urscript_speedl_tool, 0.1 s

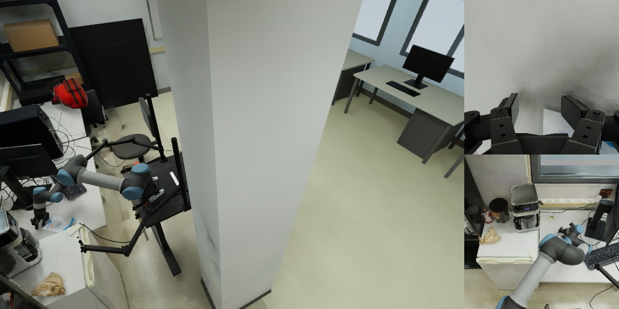R -1455 1715 1083, -12 85 -52, 19 53 83, 45. Camera 1740, 0 67 74, 100 0 0

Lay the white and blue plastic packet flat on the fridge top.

speedl(in_tool([-0.065, 0.004, -0.003, 0.00, -0.05, -0.08]), a=5)
rq_move(120)
